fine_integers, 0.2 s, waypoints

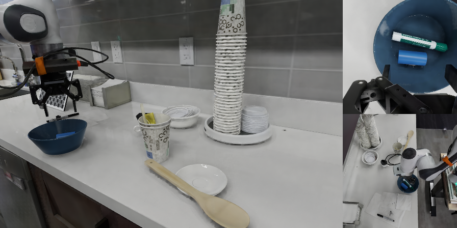R 484 148 114, 0 1 -100, -86 51 1, 80. Camera 133 -573 341, 75 58 -33, 59 -80 -6
48391,14793,11369,-15508,27283,137,8018

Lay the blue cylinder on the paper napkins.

49100,15652,7185,-14189,27974,31,7952
